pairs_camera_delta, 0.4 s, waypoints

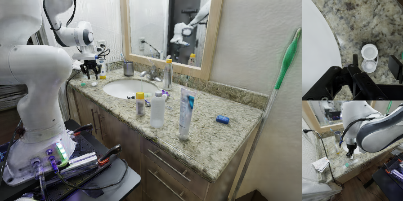R -397 -153 1073, 0 90 44, -100 -3 7, 52. Camera 398, 1 -90 -44

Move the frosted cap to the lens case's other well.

position x=+1 y=+26 z=+11 rotation rx=-0.2 ry=-3.2 rz=-1.4 grip=-1
